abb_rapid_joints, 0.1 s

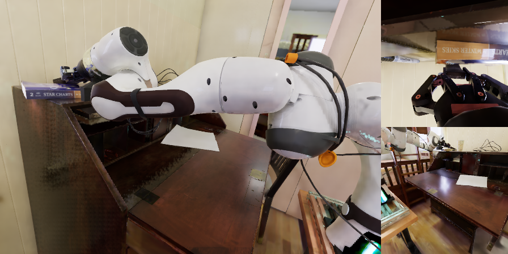R joints 42 73 -67 -55 38 164 28, 953 147 301, 88 -23 -41, 25 97 0, 51. Camera 347 590 417, 33 -88 -33, -91 -40 15
MoveAbsJ [42.4,73.0,-66.7,-55.4,38.0,164.3,28.0], vmax, fine, tool0;
g_MoveTo 50.8;

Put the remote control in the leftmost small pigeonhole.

MoveAbsJ [42.9,72.1,-66.7,-56.2,38.0,164.1,27.5], vmax, fine, tool0;
g_MoveTo 10.4;
